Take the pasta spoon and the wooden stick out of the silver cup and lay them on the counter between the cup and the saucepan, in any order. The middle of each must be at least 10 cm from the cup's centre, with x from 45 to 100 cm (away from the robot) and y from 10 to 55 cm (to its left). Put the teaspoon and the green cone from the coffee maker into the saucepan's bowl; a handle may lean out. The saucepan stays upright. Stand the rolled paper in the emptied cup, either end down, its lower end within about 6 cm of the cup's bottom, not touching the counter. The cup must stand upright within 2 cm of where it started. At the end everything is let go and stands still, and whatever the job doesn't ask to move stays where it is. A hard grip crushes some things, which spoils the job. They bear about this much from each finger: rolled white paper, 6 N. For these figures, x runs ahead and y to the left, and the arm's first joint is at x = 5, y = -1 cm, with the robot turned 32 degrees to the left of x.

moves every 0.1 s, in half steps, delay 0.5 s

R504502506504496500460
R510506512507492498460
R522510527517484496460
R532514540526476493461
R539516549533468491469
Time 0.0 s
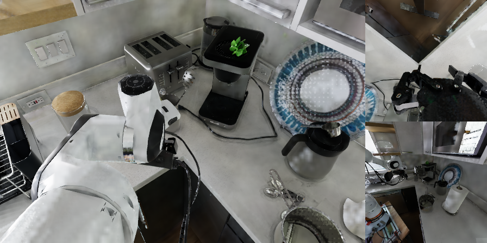C548 R484663356500599517401497515087e481566229

R543514550536466490478
R539506551536464490487
R532498551536462490500
R525486552538462491500
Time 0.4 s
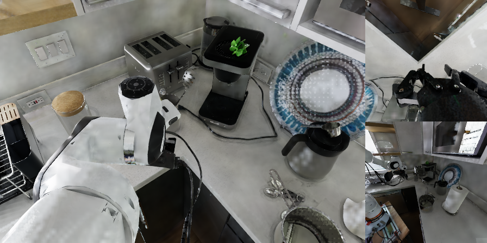C548 R485663358500598522401498511062e482566229

R521476551538462491500
R515460551538462491500
R511448549538464491500
R504436553538464489500
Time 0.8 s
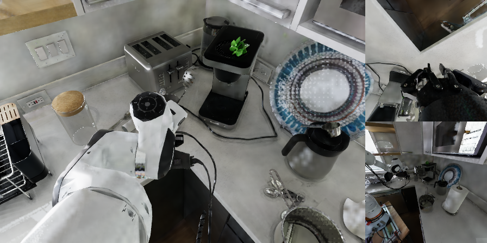C548 R491665366500592539400503494035e483566230

R497430554538464489500
R486426559538464489500
R480422565536464490500
R474424569536466490500
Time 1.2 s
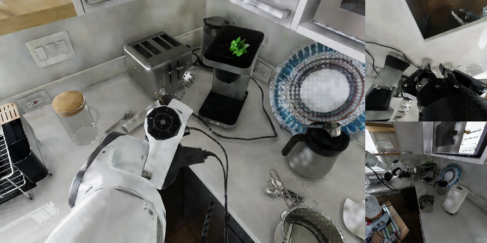C548 R494661374495583556403510477035e487566232

R471426572534468489500
R466432573531472490500
R464436572531474492500
R473448556524480494500
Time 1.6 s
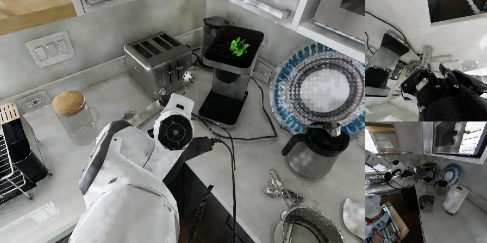C548 R493652381488571569409520463035e494566233

R483460540517486496500
R492470527513490499500
R497476518509494499500
R500480513508496501500
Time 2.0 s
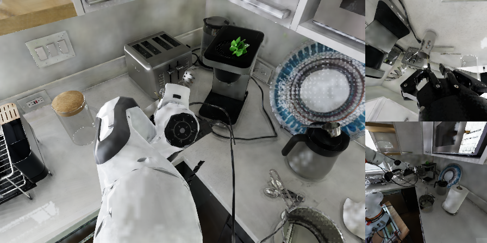C548 R489643391479561577417531453035e501567238

R503484508506498500500
R504486506
R504486506
R504486506
